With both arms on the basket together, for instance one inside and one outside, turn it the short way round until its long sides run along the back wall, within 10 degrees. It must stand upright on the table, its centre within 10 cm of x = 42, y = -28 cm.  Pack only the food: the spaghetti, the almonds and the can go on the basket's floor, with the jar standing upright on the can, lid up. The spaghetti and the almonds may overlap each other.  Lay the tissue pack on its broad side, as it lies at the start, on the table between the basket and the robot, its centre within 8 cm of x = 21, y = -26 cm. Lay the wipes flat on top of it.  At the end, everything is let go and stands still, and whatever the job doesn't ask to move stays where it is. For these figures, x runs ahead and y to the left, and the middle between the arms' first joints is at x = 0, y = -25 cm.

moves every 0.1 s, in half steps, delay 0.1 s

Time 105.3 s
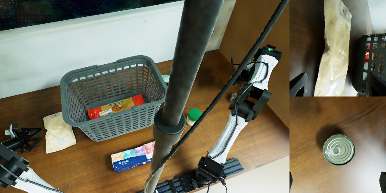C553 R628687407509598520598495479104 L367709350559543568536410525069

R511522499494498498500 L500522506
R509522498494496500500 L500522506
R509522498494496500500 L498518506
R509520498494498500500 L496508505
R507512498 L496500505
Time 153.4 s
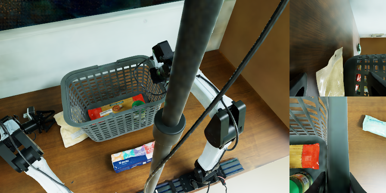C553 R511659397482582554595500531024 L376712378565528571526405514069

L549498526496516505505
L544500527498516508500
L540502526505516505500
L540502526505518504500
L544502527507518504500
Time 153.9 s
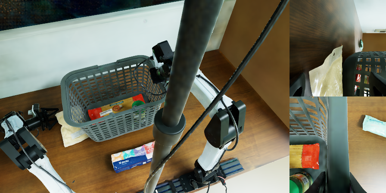C553 R511659397482582554595500531024 L381711380569532565528405517073

L546500530509518505500
L546496528509516505500
L544490527509514505500
L542482527508510502500
L540476526508508502500
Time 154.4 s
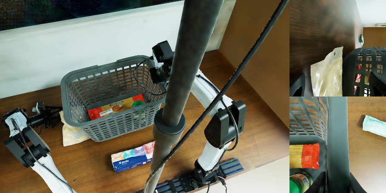C553 R511659397482582554595500531024 L385711382572532562530406515074

L543468523506508502500
L538470519504506501500
L532470518504506501500
L529470516504506501500
L529470516504506501500
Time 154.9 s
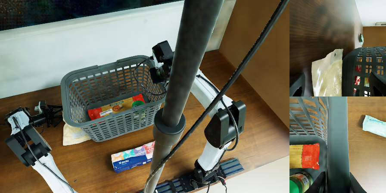C553 R511659397482582554595500531024 L387711383572532562530406514074

L527470516506506502500
L527470516504506501500
L527470516504506501500
L527470516506506502500
L527470516506506502500
L527470516506506502500
L527470516506506502500
L523470515506506502500
L518472511506504500500
L509474511506502500500
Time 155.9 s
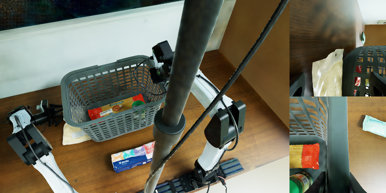C553 R511659397482582554595500531024 L390711384573534559532406515074

L504474507507500498500
L504474507507500498500
L502474507507500496500
L503476505507500496500
L502476507507500496500
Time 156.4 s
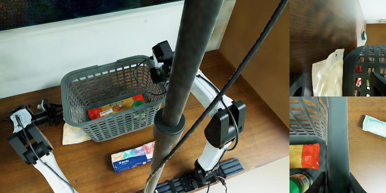C553 R511659397482582554595500532024 L390711384573535559533407515074

L502476507507500496500
L500476506507500496500
L500476506507500496500
L500478506507500498500
L501482504507500498500
L501486504
L499488502
L499490502
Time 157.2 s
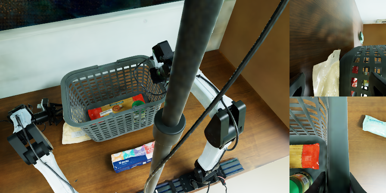C553 R511659397482582554595500532024 L390709385574532560530406513074

L499494502
hold
L496502499
L494506498
L493508496
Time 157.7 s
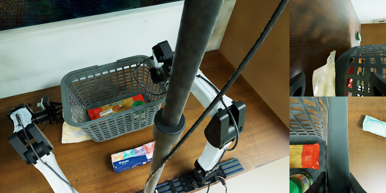C553 R511659397482582554595500532024 L391707385574530560530405511074

L493508496
L493508496
L493508496
L496508499497498503460
L500508500497500503460
L502506499496498499460
L501506496496498499465
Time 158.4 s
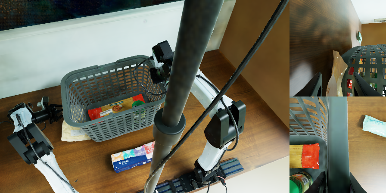C553 R511659397482582554595500532024 L391707386574531560532406510023

L502506494494498498477
L500506494495498496487
L498506493495498496487
L498506493495498496487
L498506493495498496490
L498506493495498496490
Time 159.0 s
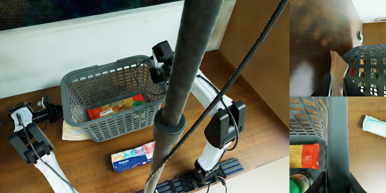C553 R511659397482582554595500532024 L391708386574532560533406509013

L498506493495498496490
L497506495495498496490
L499506496495498496490
L499506496495498496490
L501506498
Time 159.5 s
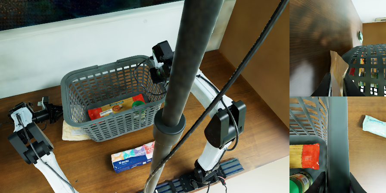C553 R511659397482582554595500532024 L391707386574532560533406509013

L501506498
L501506498
L501506498
L501506498
L501504498
L502504499
L500504500
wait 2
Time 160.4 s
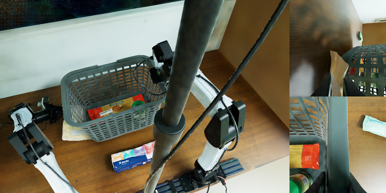C553 R511659397482582554595500532024 L391708386573532560532406510013

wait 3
L482492482500496500490
L463484462501492502490
L450472448503490503490
L439456443509490507490
L434440446519490514490
L419416448530486525490
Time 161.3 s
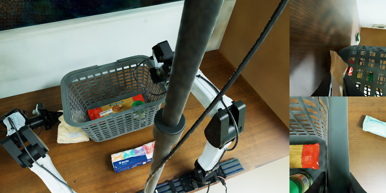C553 R511659397482582554595500532024 L385707375572532562521405525013

L408396443535482531490
L409378441535476529490
L412372444535472529490
L417366464535476523490
L420360481533480516490
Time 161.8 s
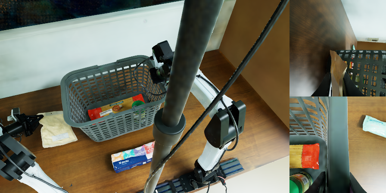C553 R511659397482582554595500532024 L368690364556532577523405522013

L417356499535482514490
L413350506539484515490
L415346507538484513490
L415352505537484510490
L426372504531486501490
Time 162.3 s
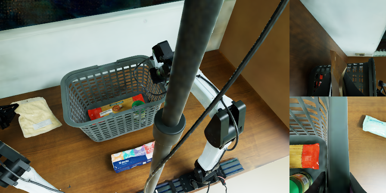C553 R511659397482582554595500532024 L353662365543522588525404512012

L435378502525488493490
L454374499521492485490
L470366498518496482490
L500364500515500484490
L524356503514504487490
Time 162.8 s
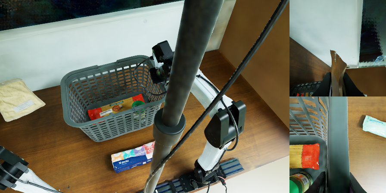C553 R511659397482582554595500532024 L342639368536508593517402502012

L562366509512508493490
L598368515510512501490
L615388520510516509490
L611410526512516522490
L594434521516512530490
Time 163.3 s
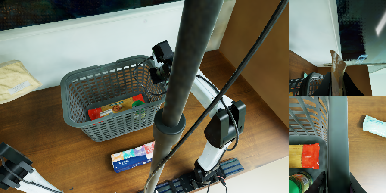C553 R511659397482582554595500532024 L356620373543503590506400500012

L584450518519510537490
L584452518521508541490
L588450519524508546490
L593452518527508551490
L591456516526508553490
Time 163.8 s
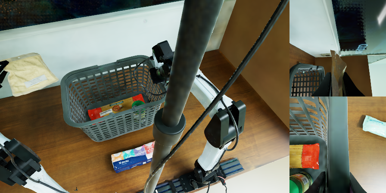C553 R511659397482582554595500532024 L374616378552505586509400500012

L587460515528508554490
L585460516533510559490
L588456513536510562490
L591450509538512563490
L594448506540512565490
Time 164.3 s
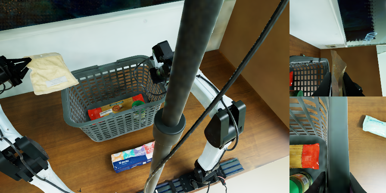C553 R511659397482582554595500532024 L392619383559512580518402501012

L593448504542512564490
L589450502544512565490
L561454497538508555490
L551470498534508549490
L543482504533508545490
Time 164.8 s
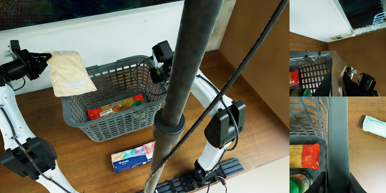C553 R511659397482582554595500532024 L409616385563517575534406493012

L543480504533508545490
L543478502532508542490
L538474498532508540490
L524474495531506536490
L520476495528506533490
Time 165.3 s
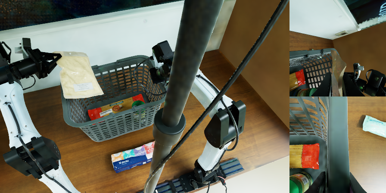C553 R511659397482582554595500532024 L416618386564521574543410489012

L520476495529506531490
L522476496529506531490
L522474496529508531490
L521472498530508534490
L518470497530506532490
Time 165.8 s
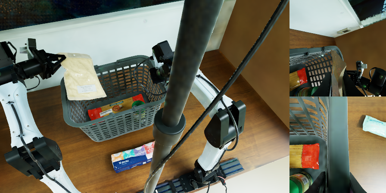C553 R511659397482582554595500532024 L419620387565524572545411490012

L511464497532506532490
L507462496532506528490
L505462495532506528490
L505460495532506528490
L504460495532504528490
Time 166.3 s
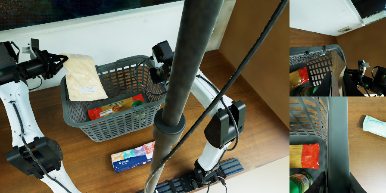C553 R511659397482582554595500532024 L420620387564525572547413488012

L505462495530504525490
L504470493524504519490
L504484493515504515490
L500498500508502509490
L499504504505502505490
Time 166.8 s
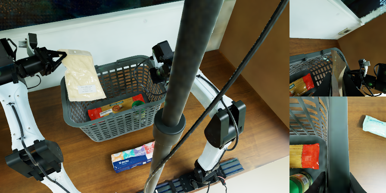C553 R511659397482582554595500532024 L421615386563522574555420477012

L499506504
L499506504
L499506504
L499506504
L499506504
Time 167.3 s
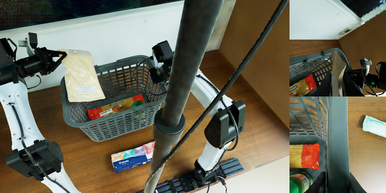C553 R511659397482582554595500532024 L421615386563522574557421475012

L499506502
L498506501
L498506501
L511514512504504507490
L523522521513508518490
L537538523514512523490
L543548516512512522490
L546544505512512522490
L549534495512512524490
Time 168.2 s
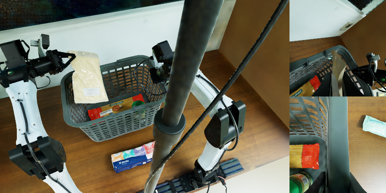C553 R511659397482582554595500532024 L428623391567524570562429466012

L549528489513510527490
L545532488513506527490
L536546491507502527490
L529556494501496527490
L523562500498492529490
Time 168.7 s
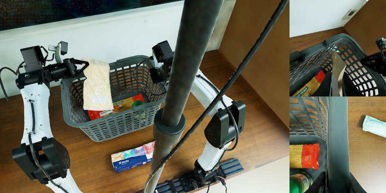C553 R511659397482582554595500532024 L439633390567532567568439460012

L518562503496490528490
L513560506492488527490
L509558507491486524490
L507556506489484524490
L507556506488482521490
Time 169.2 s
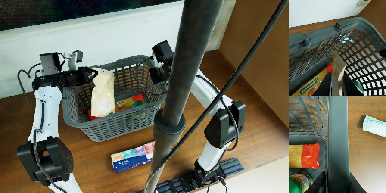C553 R511659397482582554595500532024 L444647391559546566578447468012

L507552506488480520490
L506550508487480517490
L507548506488482513490
L506548508490482512490
L507552506491486508490
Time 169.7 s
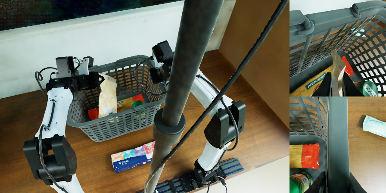C553 R511659397482582554595500532024 L448658393549556567585454477012

L509550505492488506490
L508548502495492503490
L508548502496494501490
L507552498492494500490
L507548496492496500490
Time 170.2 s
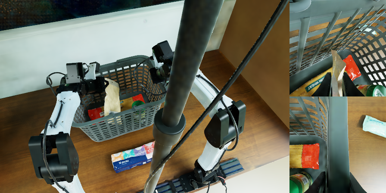C553 R511659397482582554595500532024 L451667395546558567587455480012

L504538495492496500490
L501538496492496500490
L501536498494496500490
L501540496494496500490
L501536496492496500490
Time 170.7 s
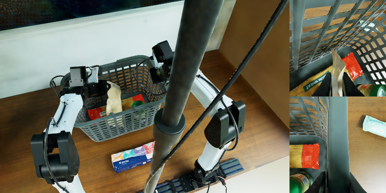C553 R511659397482582554595500532024 L453672394546559566587455480012

L501534496492496500490
L501532498494496500490
L501538498492496500490
L501540498492496500490
L499534498492496500490
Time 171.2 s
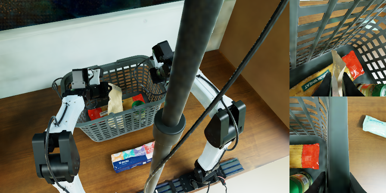C553 R511659397482582554595500532024 L453674394546559566587454481012

L497534497491498502490
L497534497491498502490
L497534497491498502490
L497532497491498502490
L499532498491498502490
L499532498491498502490
L497532497493498502490
L499530498493498502490
L499528498493498502490
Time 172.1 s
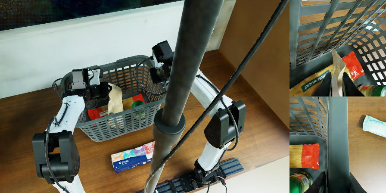C553 R511659397482582554595500532024 L453675394545560566587454482012

L499524498
L501516498
L501510498
L501510498
L501508498
L499508498
L498506499
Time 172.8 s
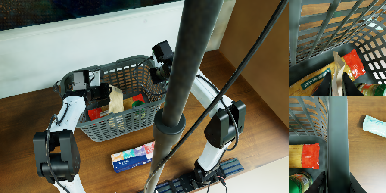C553 R511659397482582554595500532024 L454677394545561565587453484012

L498506499
L498504499
hold
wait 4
L484508504501496502508
L471516506501490502500
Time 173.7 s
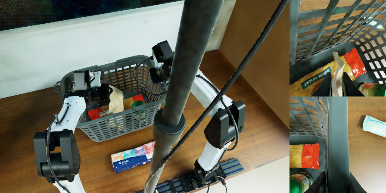C553 R511659397482582554595500532024 L454678393545561565587453484012

L463526506500486506500
L460520507501482504500
L457522504498480506500
L453526503496476507500
L456524500494478507508
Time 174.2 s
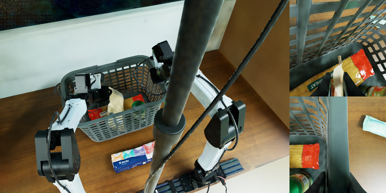C553 R511659397482582554595500532024 L452682394541561568589457485014

L454526499491476508500
L455526498491476508500
L457528498491476508500
L461526497490478505500
L461528497490476505500
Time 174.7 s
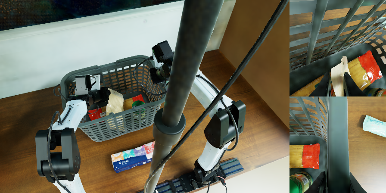C553 R511659397482582554595500532024 L449684395535563569591461489015

L461530497490476507500
L459534497489474509508
L461530497489476509500
L464528496490478505500
L470522498491480502500
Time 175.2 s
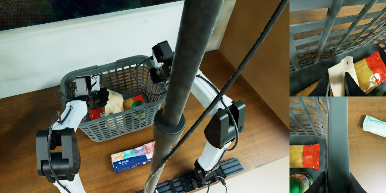C553 R511659397482582554595500532024 L447686395529565570593465493017

L472520496491482502500
L476520497492484500500
L476518497492484500500
L480516496492486500508
L486512498494490498500
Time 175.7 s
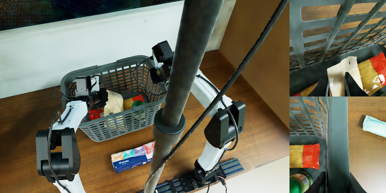C553 R511659397482582554595500532024 L445687395525567570594466499018

L492506498496494499500
L501500498
L504498499
L506496500
L506496500
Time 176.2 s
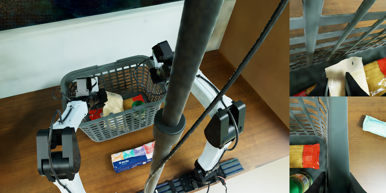C553 R511659397482582554595500532024 L443689395521568570594467503018

L506494500
L506496500
L506496500
L506494500
L506496500
L506494502
R500498500500500500540 L506494502502504499524
R500498500500500500540 L506494502502504499524
R507498504499506502540 L506484508507502498512
R518498509499512502533 L505460512513502498500
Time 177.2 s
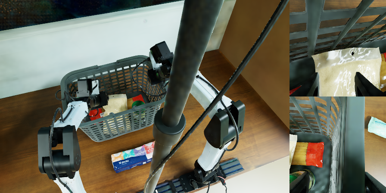C553 R508659396480582553593499538073 L443695392523573565594467504041

R518498509499512502523 L502458513513500499500
R517500507499512502507 L501460511513500499500
R515502506499512502500 L500462508511500499500
R513502506500510500500 L500466506508500500500
R510502503500506500500 L499470504506498500500
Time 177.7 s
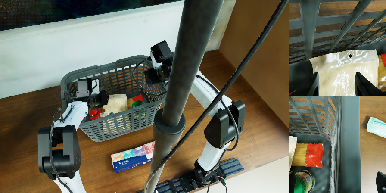C553 R509659397480582553594500535095 L444693393524570567594466503041

R508502502 L499476504
R506502502 L499484504
L499492504
L499496504
R503466497 L501478498
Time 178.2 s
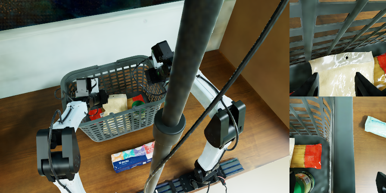C553 R510659397481582554594500533095 L444690393524569568594466502041

R506432493 L501460490
R524402519506484500500 L505428476
R539404545506472500500 L509406469503496505500
R551450556504458495500 L510404465504492509500
R542484558502448494500 L514414466501490513500
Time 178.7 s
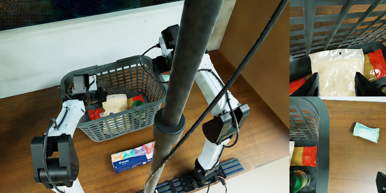C553 R520640401481580557594498535095 L444677388522569568594467504041

R528506548499444496500 L511438468496488513500
R524520546501442496500 L503446468496486513500
R524532546504442495500 L494446463496484515500
R523536544504444495500 L491446464498484516500
R513552543505444495500 L483440464500486515500
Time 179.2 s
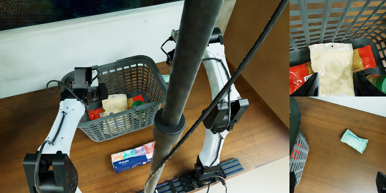C553 R533642411472581551583493556095 L447663380513573567596474509041

R504566543508442494500 L477444458498486514500
R498574537507446496500 L474450459498488514500
R498592535502446494500 L468452458500488515500
R498600535502446492500 L464456452500490515500
R498594535502450494500 L461464454498490514500
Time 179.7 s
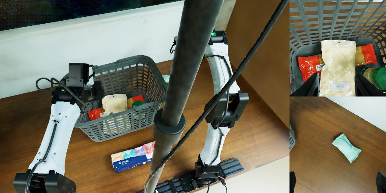C553 R539652419464580549565484574095 L444651370504574567597481515041

R501596534504450495500 L457464454500492515500
R502594536506448493500 L447464454499492516500
R502590530504452495500 L444472455498492516500
R501594532504450495500 L442468454499494516500
R503594534507450496500 L441468450499494516500
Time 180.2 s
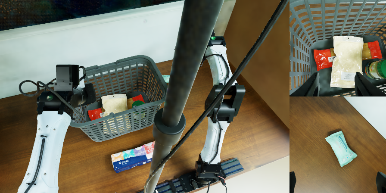C553 R544666426460581542545477586095 L437642360497573568597486519041

R503584534509452496500 L444472455498496516500
R502580536511452497500 L445470453498496516500
R502572538513452498500 L447474454496496515500
R500566535513454498500 L450478457496498515500
R495546524510464501500 L464486473497500512500
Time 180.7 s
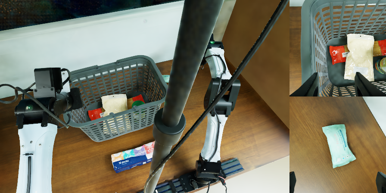C553 R548681433456582536523471593095 L427635349490572568597492523041

R493540519508468502500 L471492479495500511500
R491534516507470504500 L473498480493500509500
R493538517507472504500 L473498480493500509500
R494544513503476505500 L474496482496500507500
R491540510502478507500 L479496486496500507500
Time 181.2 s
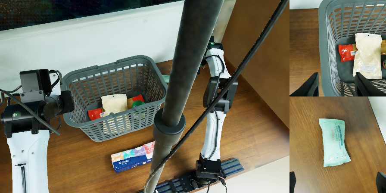C553 R551687436454582534509466594095 L423631344485571569597497524041

R489534509502480507500 L480500488495500505500
R489530509502482507500 L482502489495502505500
R489530509502482507500 L482504491495502505500
R490532507500482506500 L484502489495502505500
R488532505500484508500 L488504492495502503500
